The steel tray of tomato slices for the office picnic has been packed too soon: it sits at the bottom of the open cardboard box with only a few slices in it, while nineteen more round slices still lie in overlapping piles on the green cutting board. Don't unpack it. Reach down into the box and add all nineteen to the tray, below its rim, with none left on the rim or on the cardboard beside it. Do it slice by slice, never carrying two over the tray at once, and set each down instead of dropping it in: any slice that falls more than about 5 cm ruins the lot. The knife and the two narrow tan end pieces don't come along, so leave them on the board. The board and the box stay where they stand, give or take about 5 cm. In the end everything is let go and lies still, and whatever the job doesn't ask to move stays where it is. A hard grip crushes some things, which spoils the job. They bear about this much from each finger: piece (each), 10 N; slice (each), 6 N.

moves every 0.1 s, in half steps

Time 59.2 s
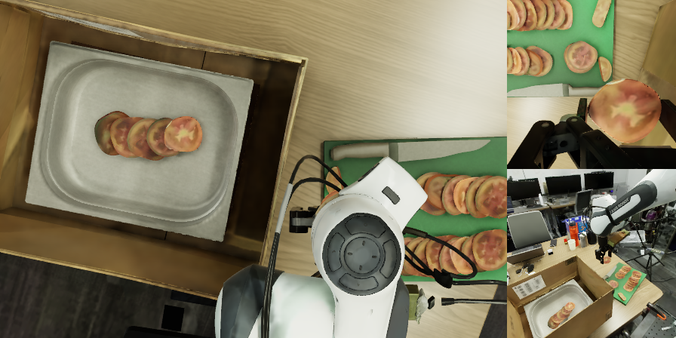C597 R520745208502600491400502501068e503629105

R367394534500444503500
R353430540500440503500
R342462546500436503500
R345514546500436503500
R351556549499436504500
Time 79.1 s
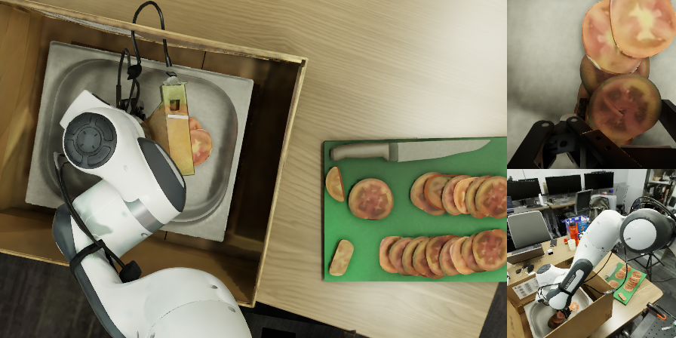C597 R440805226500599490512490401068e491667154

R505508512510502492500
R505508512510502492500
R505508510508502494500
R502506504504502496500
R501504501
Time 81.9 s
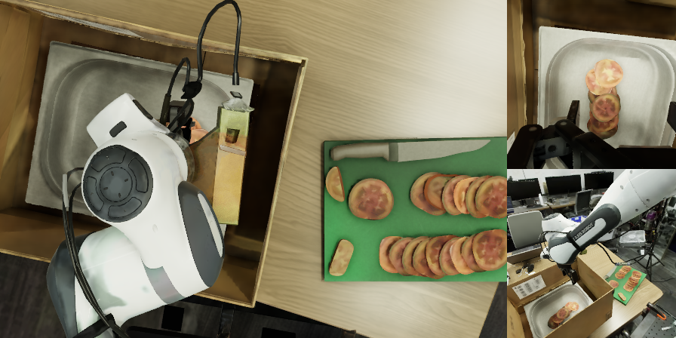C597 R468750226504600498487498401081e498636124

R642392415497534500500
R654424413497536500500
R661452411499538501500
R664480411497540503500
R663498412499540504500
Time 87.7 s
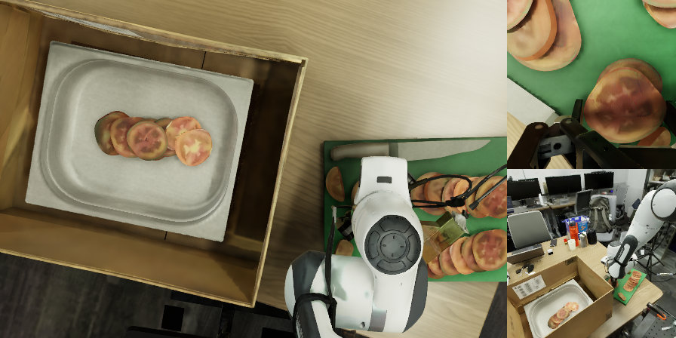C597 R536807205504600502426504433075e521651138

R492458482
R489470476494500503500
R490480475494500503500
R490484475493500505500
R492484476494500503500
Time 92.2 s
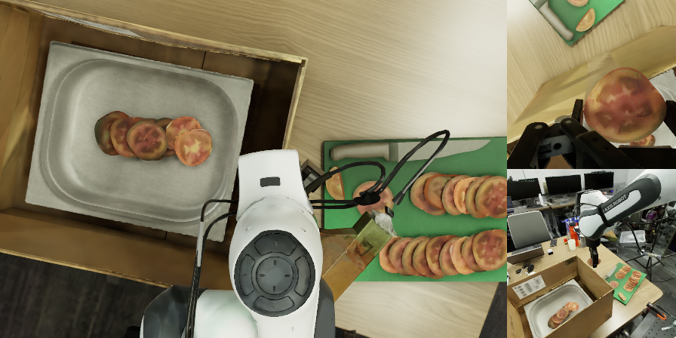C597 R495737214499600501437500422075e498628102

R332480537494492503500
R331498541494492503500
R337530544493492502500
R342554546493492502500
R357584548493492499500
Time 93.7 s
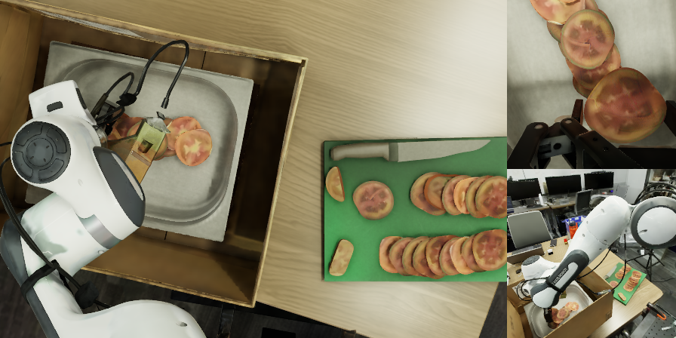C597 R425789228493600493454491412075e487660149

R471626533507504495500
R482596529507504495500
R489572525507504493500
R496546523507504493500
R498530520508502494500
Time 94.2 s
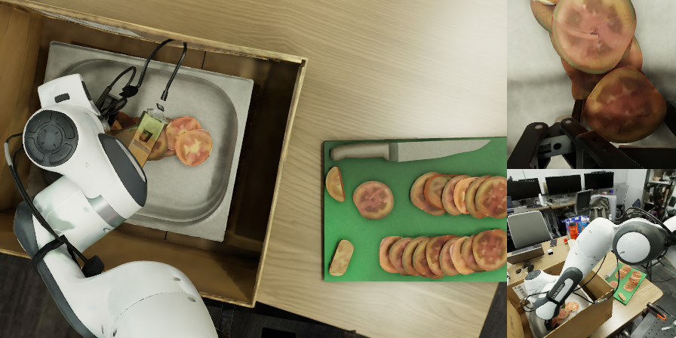C597 R422805230492599493454490412075e484672156

R498516517508502494500
R501508514508502494500
R502506513507502493500
R502504510507502493500
R502506510507502493500
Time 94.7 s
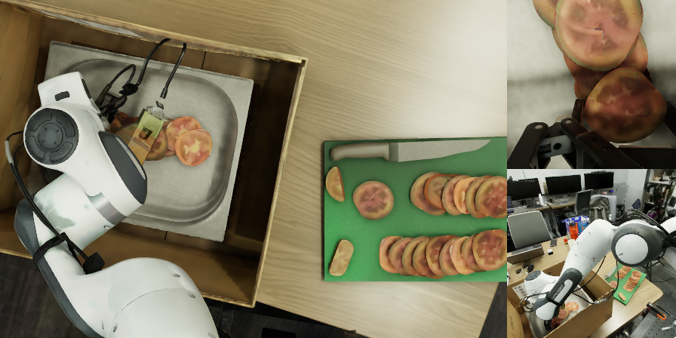C597 R422806231492600494454491412075e483673156

R503506508507502493500
R502506507505502494500
R500504506
R500502503
hold
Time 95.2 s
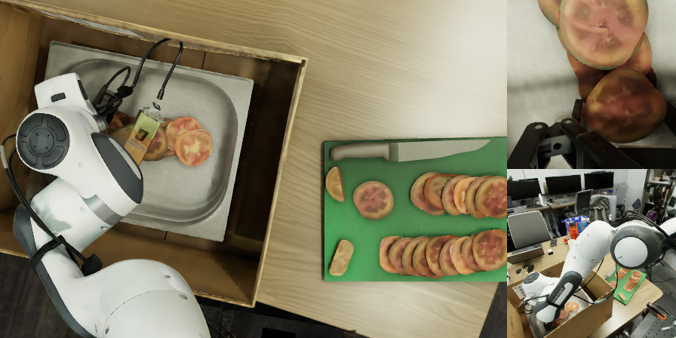C597 R422807232495600496453495412075e481673156

hold
hold
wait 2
R501500499500500500505
R501500499500500500505
hold
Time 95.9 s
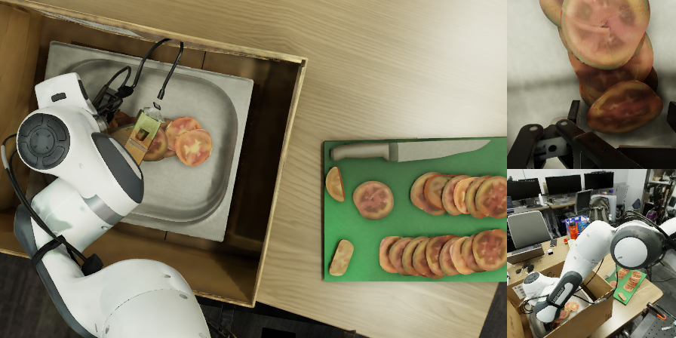C597 R422807232495600497453495412080e481673156

hold
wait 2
R501478499
R504456498
R511418497
R519384491
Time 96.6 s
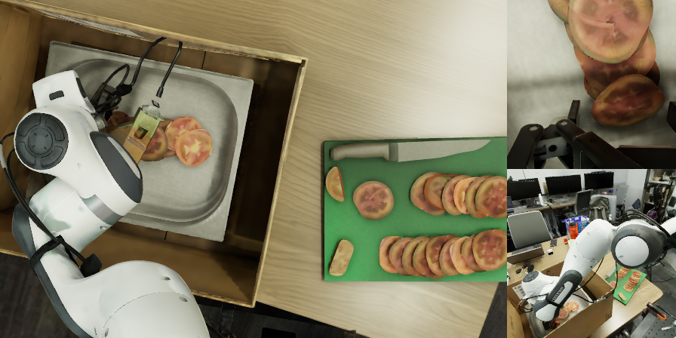C597 R422803234495600499453497412080e482670155

R539348478497502500500
R556326462493504499500
R574318448490506499500
R585316439490506499500
R597326431490504499491
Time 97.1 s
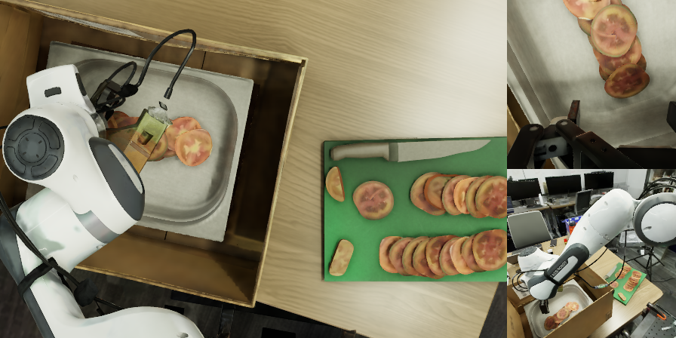C597 R430775236495600500448498415079e489655145

R604334427491504498491
R614346422491506498493
R618356420491508498500
R626368417493510499500
R633378415492512500500
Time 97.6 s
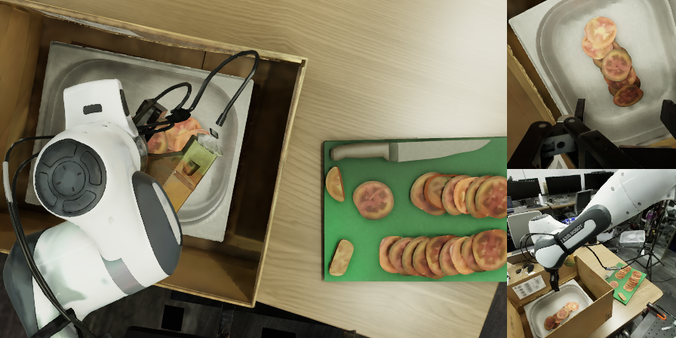C597 R451748230496600500441498420071e495639127

R643396413492514500500
R650410412493514499500
R657440413494516500500
R658466411494516500500
R660490410494516503500
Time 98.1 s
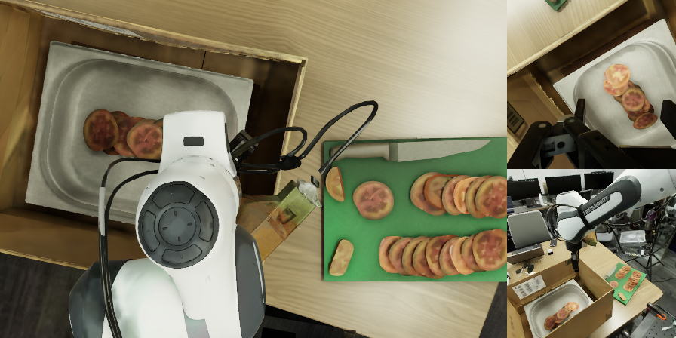C597 R481736222499600500430499428071e498630110

R657506413494516503500
R653522417496516504500
R646532425499516504500
R637554432500514506500
R629570438502514504500
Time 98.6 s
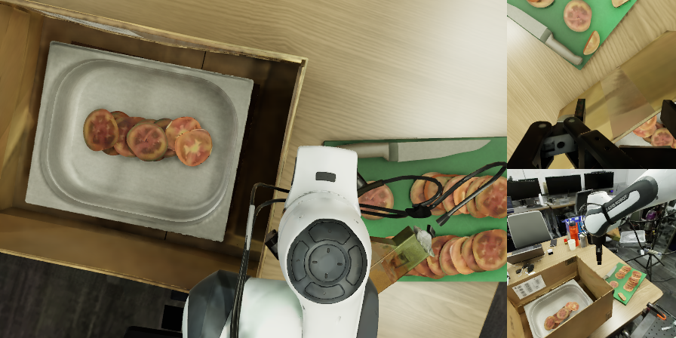C597 R510740212500600497422498437071e501628103

R615594445502512504500
R604612451502510504500
R584636460500506503500
R572652468500504503500
R555666477499504501500
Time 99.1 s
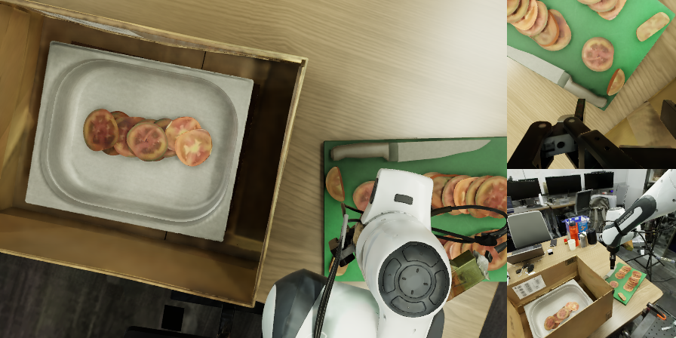C597 R532763204499600499416499446071e508631110

R542672484
R528664490499500501500
R517656493
R507634498
R504614501
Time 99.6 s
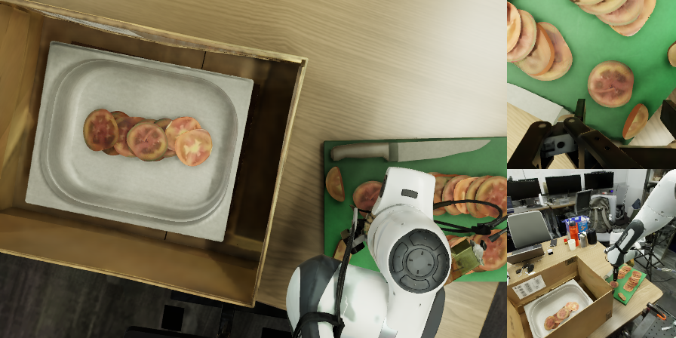C597 R537792201499600498415498447071e517641126

R502584507
R502564510
R502536510
R500518508
R499506507
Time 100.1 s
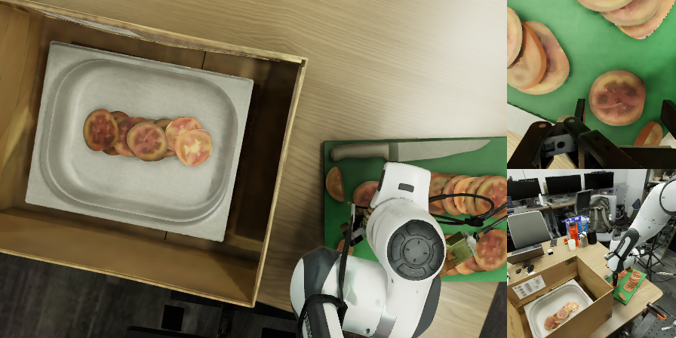C597 R537802201498600498415497447071e521647134

R500500506
hold
hold
hold
hold
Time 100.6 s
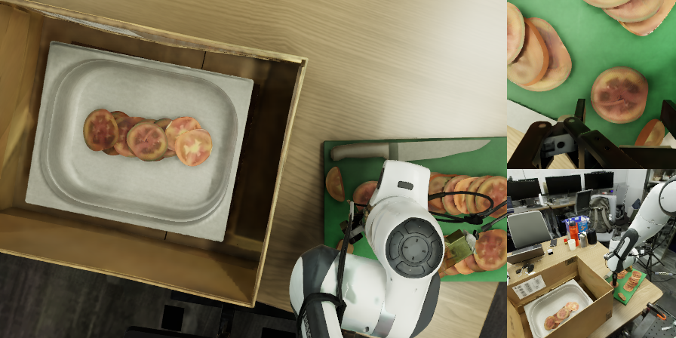C597 R537802202499600498415498447071e521647134

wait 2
R500506497
R500512497500502500500
R499518499
R500520500503502497500
R500522503
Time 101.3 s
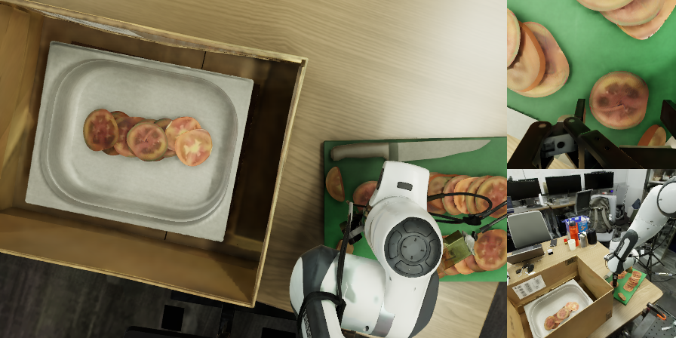C597 R538804201499600498415498447071e521648135

R499518504
R499518504
R500516503
R502518504
R502520504
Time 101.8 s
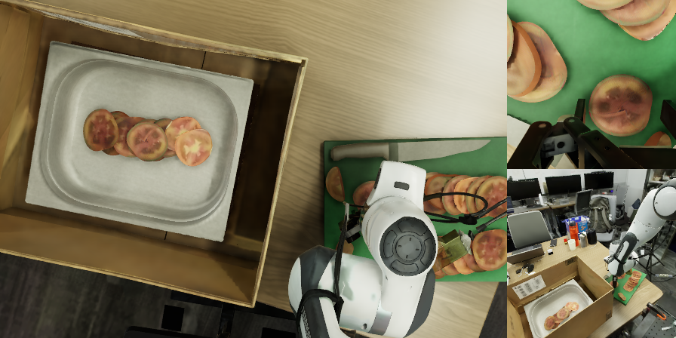C597 R537807201500600498415499448071e521650137

R500518506
R500518506
R499518504
R499514504
R500510503
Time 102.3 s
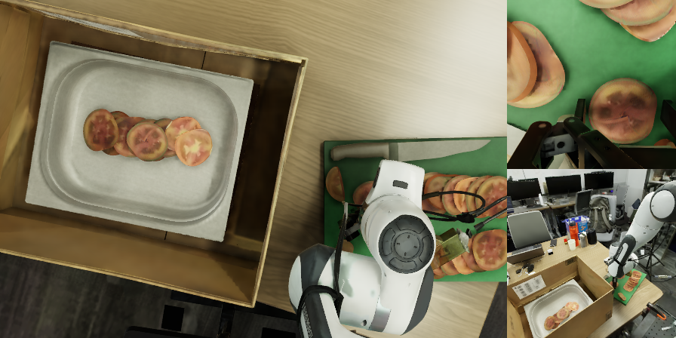C597 R537811201500600498415499448071e522652139

R502504504
R502500504
R502500504
R500500503
hold
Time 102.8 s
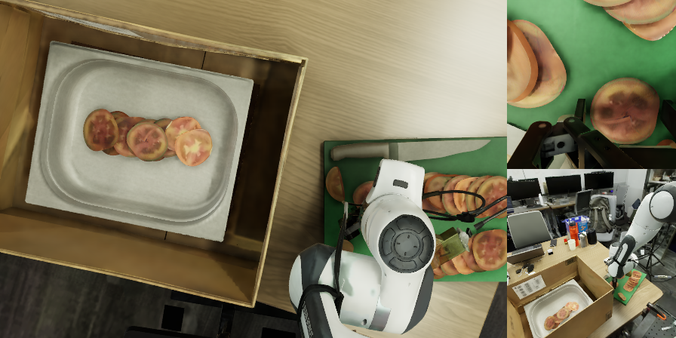C597 R538811201500600499415499448071e522652139

hold
hold
hold
R499500499500502500493
R499500499500502500493
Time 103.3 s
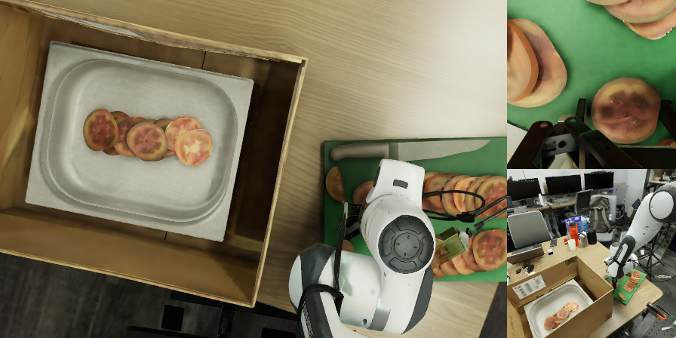C597 R538811202500600499415500448067e522652139

R499498499500500500494
R499496499
R499480499
R499464499
R499450499
R500438497
R497446492
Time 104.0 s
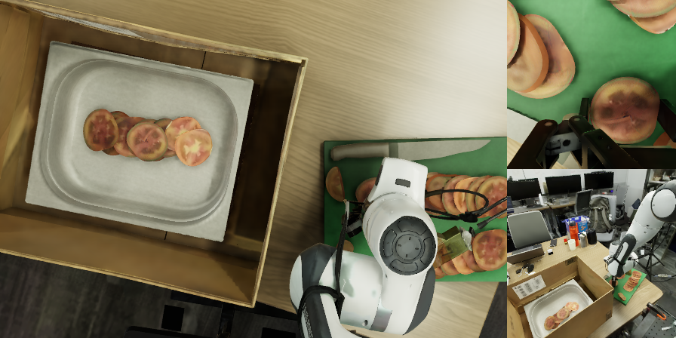C597 R539808203501600501415501448064e521651138

R492458485
R491470481
R491478481494500503500
R489482482494500503500
R491482483494500503500
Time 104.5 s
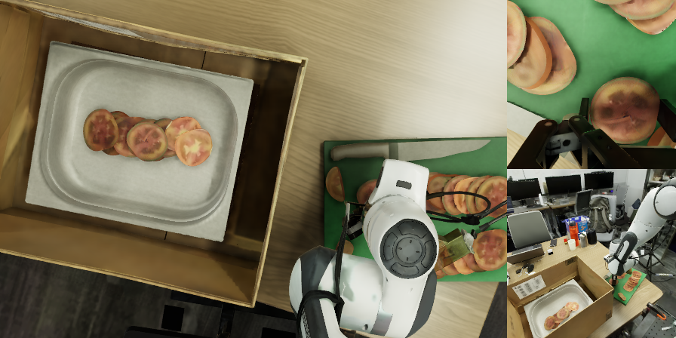C597 R538805203501600500415501448064e520649136

R491482486
R494484492
R497490494
R500496497
hold
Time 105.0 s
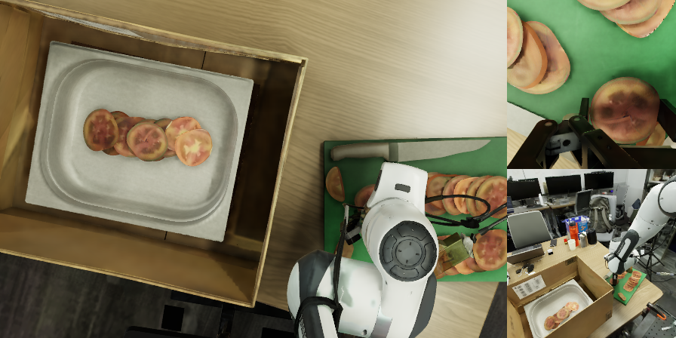C597 R537802201501600499415500448064e520647134

R501504501
R500506503
R499504504
R499504504
R500504503
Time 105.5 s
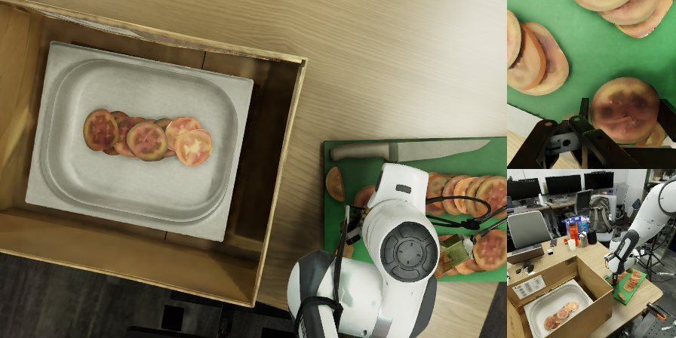C597 R537803201500600499414500449064e520647134

R502504504
R503504503
R503504503
R503504503
R503504503
R503504503
R502504504
R502504504
R502504504
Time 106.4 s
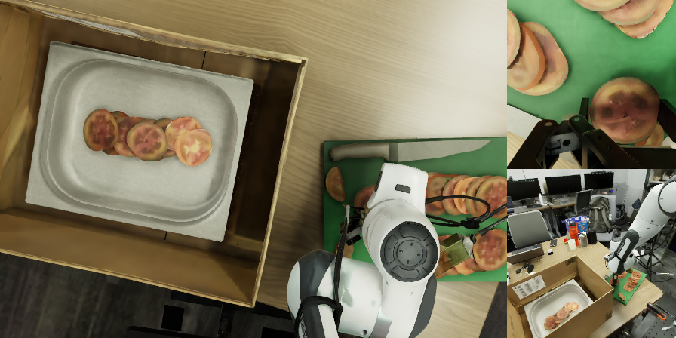C597 R537803201500600499415499448064e520647134

R502502504
R502502504
hold
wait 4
R501476499
R500454500
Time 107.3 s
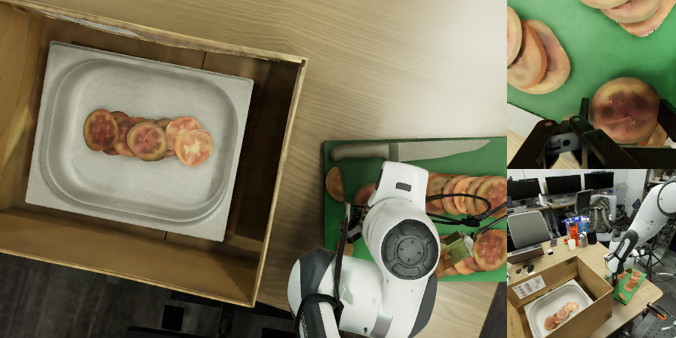C597 R537803202500600499415500448064e520647134

R500412500
R496374496
R487334491
R480306487
R467296483497496500500
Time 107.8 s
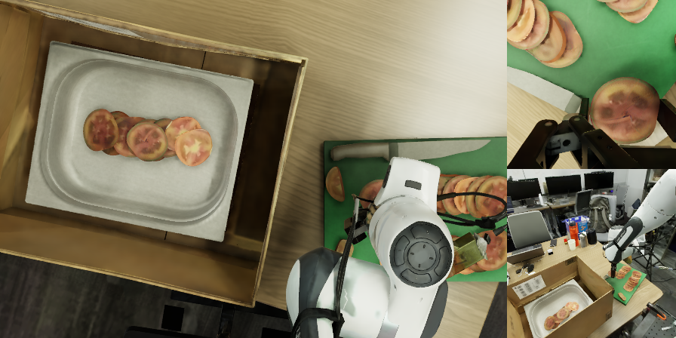C597 R537782206500600500414500448064e515638123

R456294480497494500500
R440304480496488502500
R426314487494482500500
R404334499493476502500
R383352510494470503500
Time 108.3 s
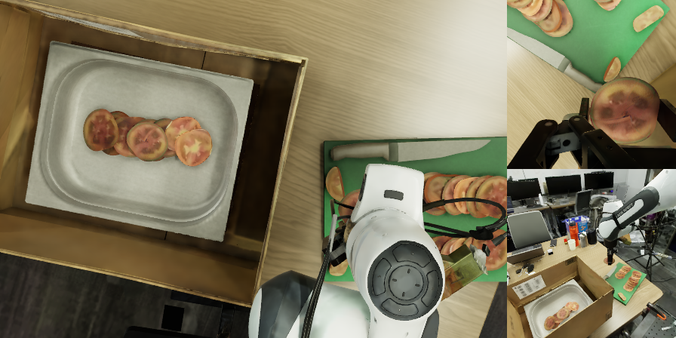C597 R526749208499600499420499441064e504629105

R359386521494462503500
R347414526493458505500
R337448531492452506500
R333472535492450506500
R332490543493448507500
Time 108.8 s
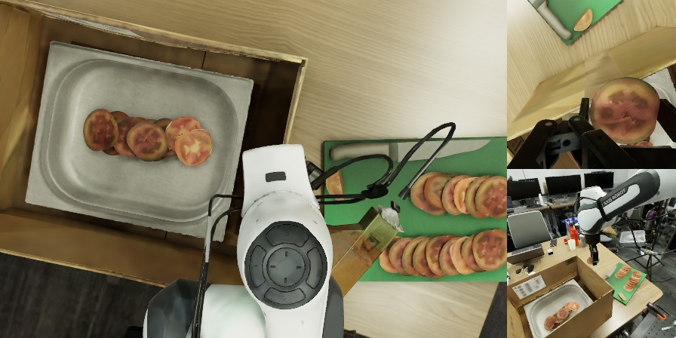C597 R496735214497600498440497420064e499628103

R333502548492446509500
R340530549492450509500
R347552550490452508500
R380598540492458506500
R413636537493462505500
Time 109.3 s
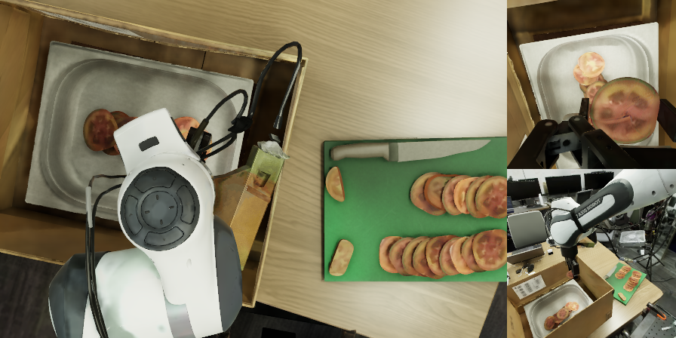C597 R466742221492599493467491406064e497633116

R452666532497470503500
R476682527499474501500
R490688520501482499500
R495686514503486497500
R499678510503492497500
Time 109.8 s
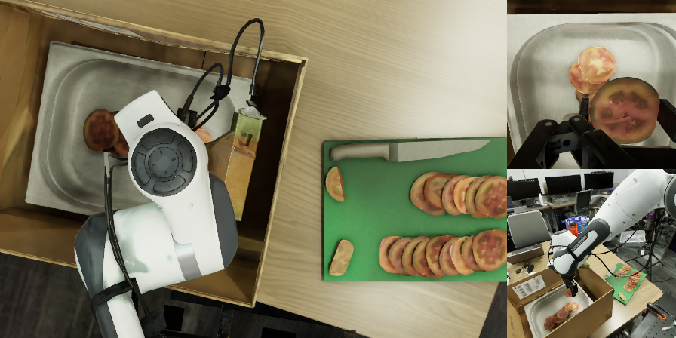C597 R460775224490599490480488403064e499644136

R502668507501494496500
R503642506503496494500
R502620510503498494500
R501598514505500494500
R499588516505500494500
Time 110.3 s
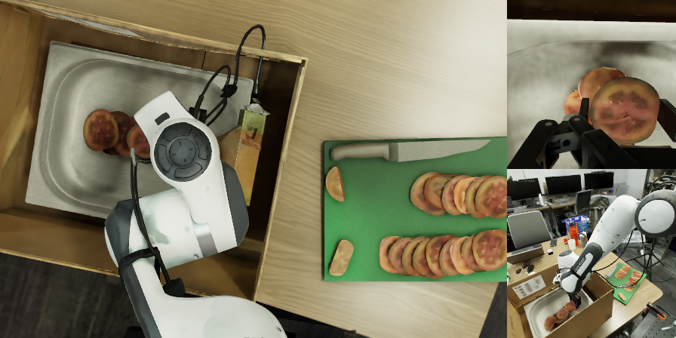C597 R461801223490599489482488402064e499657148

R501558514505502494500
R499532513503502494500
R499512513503502494500
R501500511504502493500
R500500508504502493500
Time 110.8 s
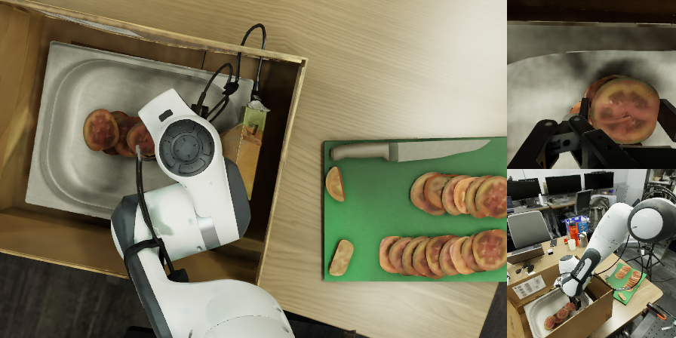C597 R461806224489599490482488402064e499661151

R503500506503502494500
R502500504
hold
hold
hold
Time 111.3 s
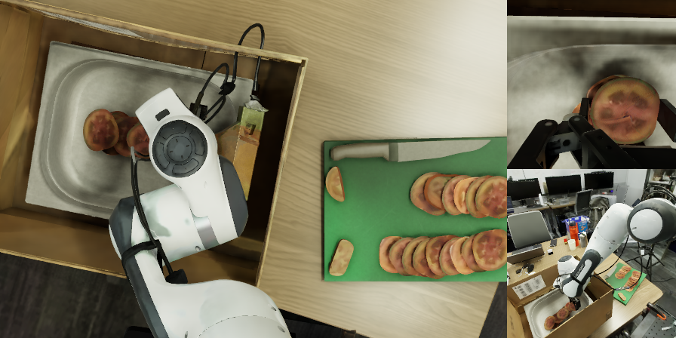C597 R461806224492599491481490402064e498661151

hold
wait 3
R499500499500500500506
R499500499500500500506
R499500499500500500506
hold
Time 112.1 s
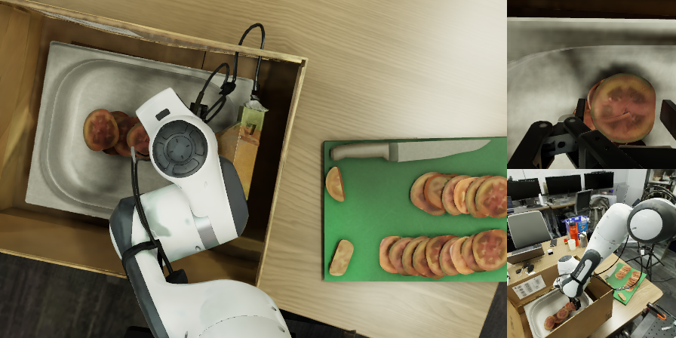C597 R461806224492599491481490402070e498661151

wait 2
R501466499
R501434499
R501392499
R501356493
R503322481
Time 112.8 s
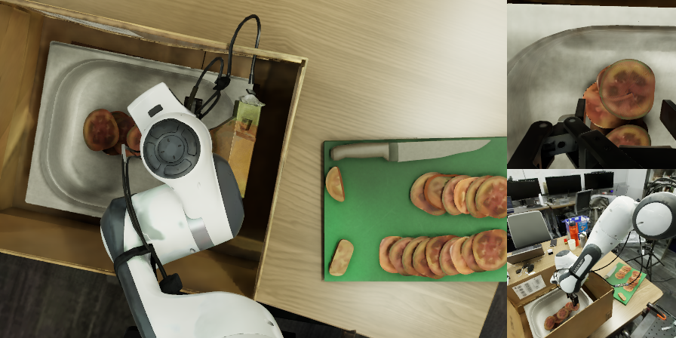C597 R460795228492600494481493402070e498656147

R506304473494500500500
R510294466493500502500
R513294458494500503500
R523300456493498505506
R530306455493498507506
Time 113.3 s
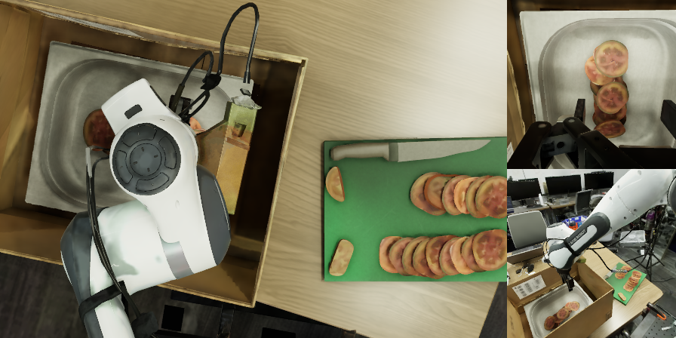C597 R461764229493600495479493403071e498642132

R560324452495498509505
R585338453496498510500
R623384450496498513500
R650424444496498513500
R667464441497500516500
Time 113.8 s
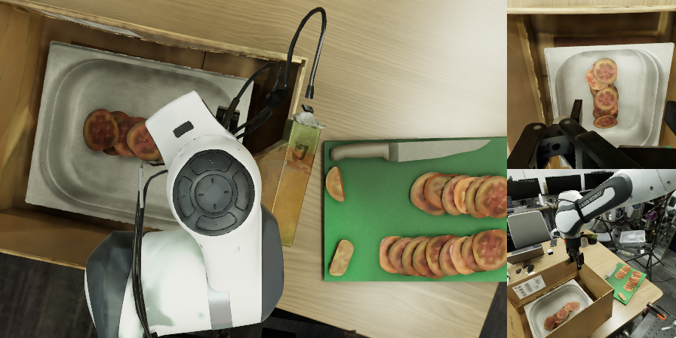C597 R481736226490599496476494403076e501632115

R672488437498500517500
R667506438500500518500
R663514439500500518500
R654524443502500518500
R649532449502500518500
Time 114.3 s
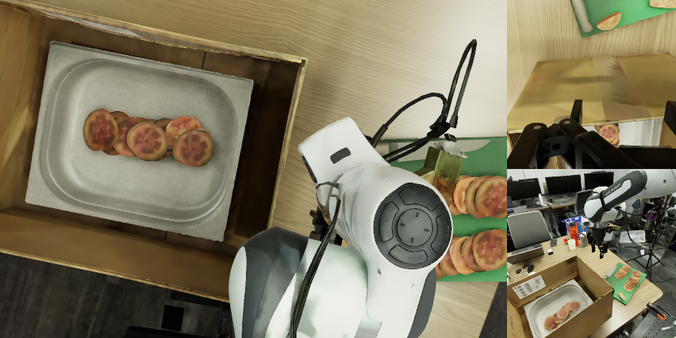C597 R513738219484599497473492404076e506631111

R645544453505500518500
R642556462505500518500
R640572470505500518500
R639584477507500517500
R635596485507498517500
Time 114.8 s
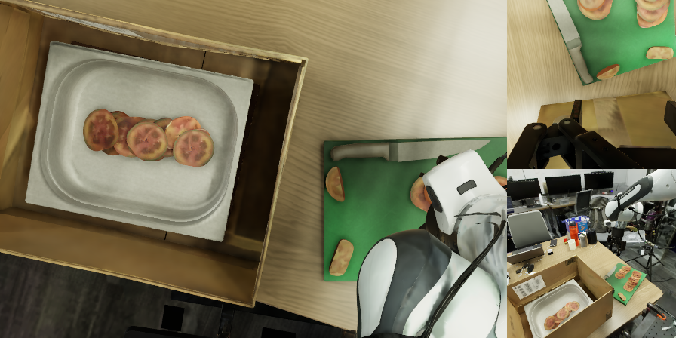C597 R544748210478597498470491405076e514633113

R633600490508498515500
R627608496506498514500
R625616499506498514500
R616626503506496511500
R611634506506496511500
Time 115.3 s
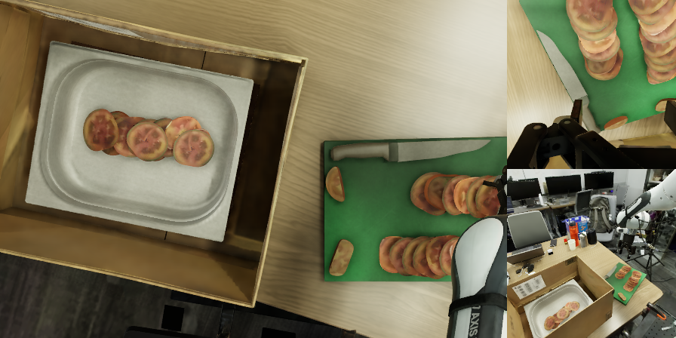C597 R572771204474597498468490406076e529643123

R595636508508496510500
R581636511508496510500
R560622514509496508500
R542608516507496507500
R525584517507496507500
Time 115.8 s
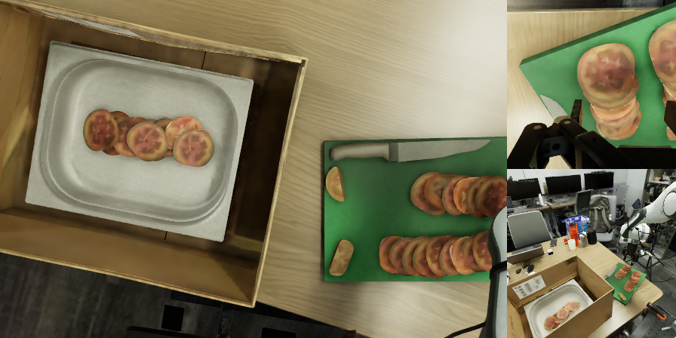C597 R586795203474596498469489406076e541658132

R514562518507496507500
R507534517507496507500
R504514514507496507500
R502500513507498507500
R501496511507498507500
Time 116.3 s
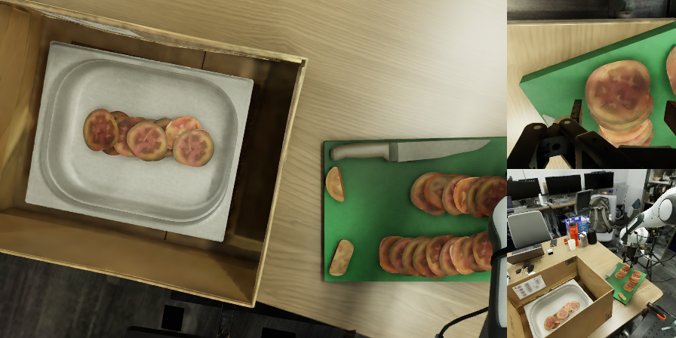C597 R587801204474596498469490405076e544663135

R498496509507498507500
R496498507507498507500
R496498504506498508500
R494500503505498507500
R494500503
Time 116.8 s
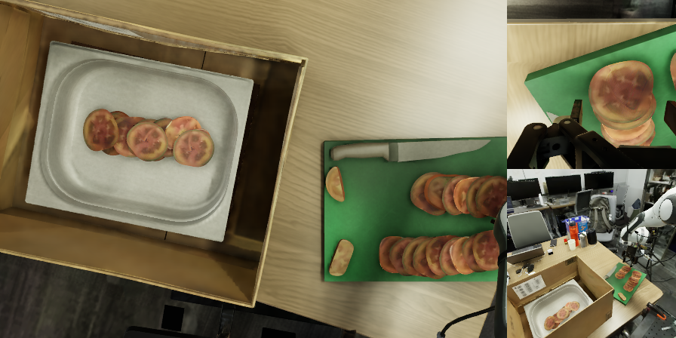C597 R588801205472596501470492405076e545663134

R493498502
R493498502
R494496500
R496498499
hold
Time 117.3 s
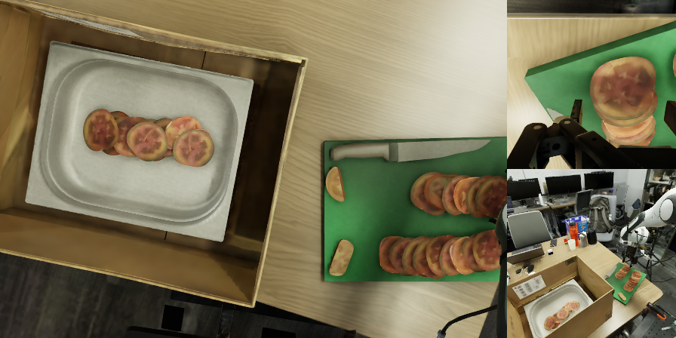C597 R587801205470595501471492405076e545664134

hold
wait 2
R501498499499500499505
R501498499499500499505
R503500497503486500500
R503504494508472500500
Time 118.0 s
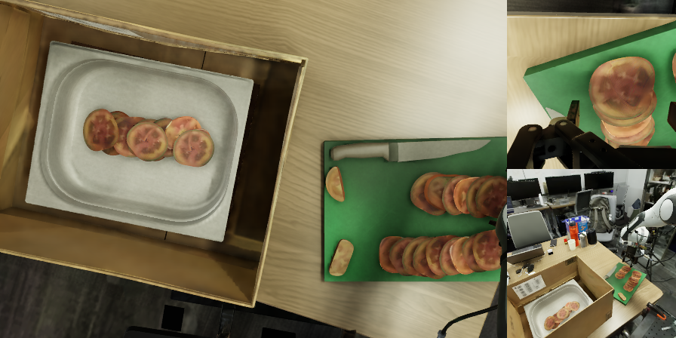C597 R587801205470595501472492404081e545664134

R505506494513460501500
R507510493513456501500
R508514491514452499500
R508516491514450499500
R507518493514450499500
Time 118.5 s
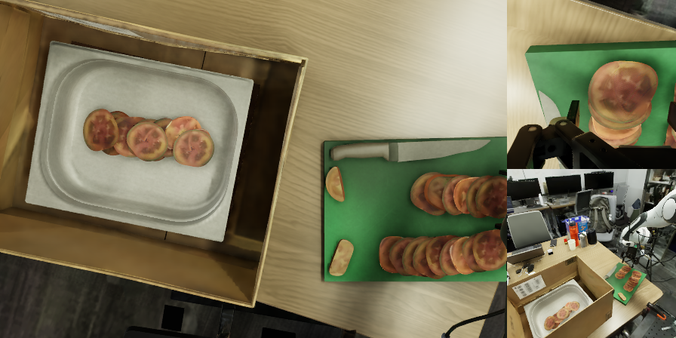C597 R587802204468595502500502400081e548664132

R507518495514450499500
R508522497510462498500
R507524498506474497500
R507524498503484497500e528522487
R507526501501488496500e529522486
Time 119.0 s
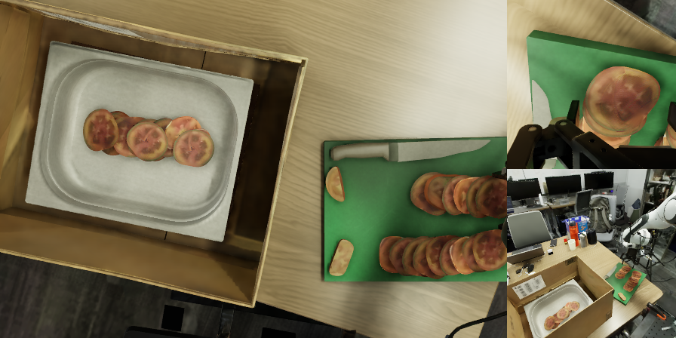C597 R587805203466594501518508402081e551667131

R509524502503490497500
R511526502501496496500
R510526504
R507524507500498494500
R506520508501498493500e515516495
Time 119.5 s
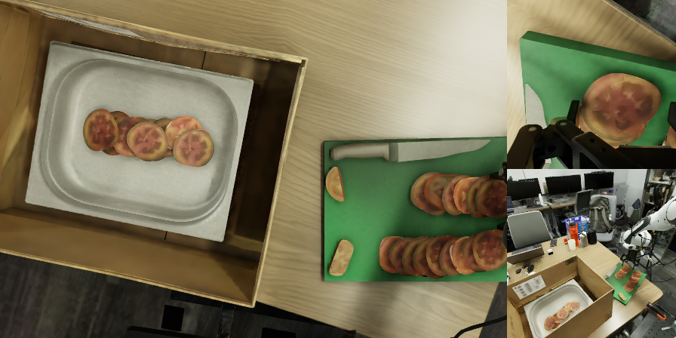C597 R587808203465594501520509402081e554669130

R509514508501498493500e514512494
R510512507501500493500
R512510505501502493500
R512508505500502492500
R507508507498500493500
